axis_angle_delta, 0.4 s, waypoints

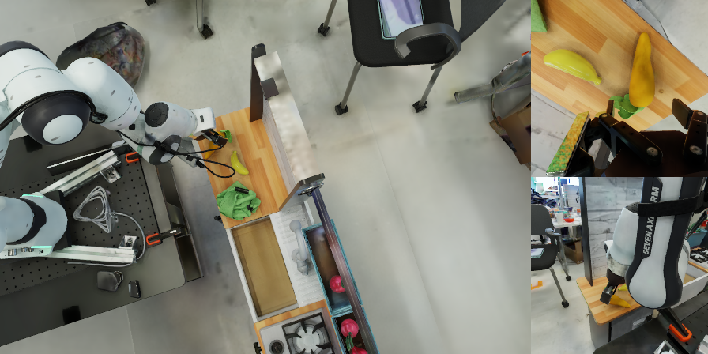R 536 179 52, 35 2 -94, -62 76 -21, 77. Camera 602 -230 1317, 5 17 -98, 97 -26 0

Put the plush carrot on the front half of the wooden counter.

position: -2.1 -0.4 6.7; rotation: -0.13 0.98 -0.13 1.2; gripper: 8.5
